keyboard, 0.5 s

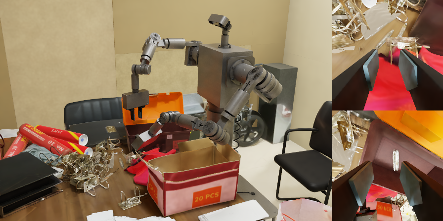R -171 730 1896, 0 100 -1, 77 0 64, 41. L -151 827 1666, -51 79 36, 58 0 81, 31. Camera 934, 0 34 94, 100 0 0

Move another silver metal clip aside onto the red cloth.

R> x1 L> a2 f4 w9 i1 e1 j1 x1
